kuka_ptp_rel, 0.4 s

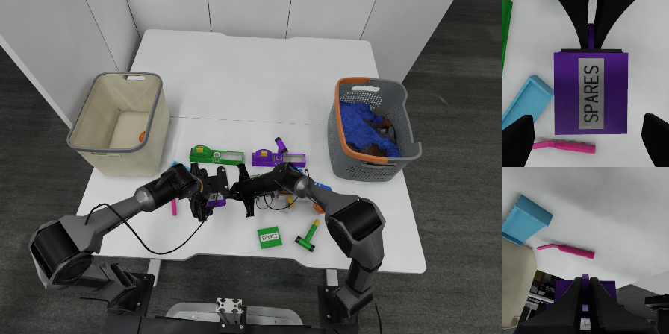R joints 34 109 -66 63 41 56, 287 40 127, 2 72 -69, -93 -23 -27, 5. L joints -41 85 -61 9 54 30, 259 108 179, 29 -10 -95, -94 -24 -26, 82. Camera -98 -29 973, 51 1 -86, 5 -100 2

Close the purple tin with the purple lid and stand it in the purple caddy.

R: PTP_REL {A1 0.72, A2 -7.08, A3 6.26, A4 -5.68, A5 -12.28, A6 -7.37}
R: GRIP(0.0)
L: PTP_REL {A1 -0.43, A2 -1.29, A3 -1.84, A4 -0.13, A5 3.16, A6 0.08}
L: GRIP(82.5)
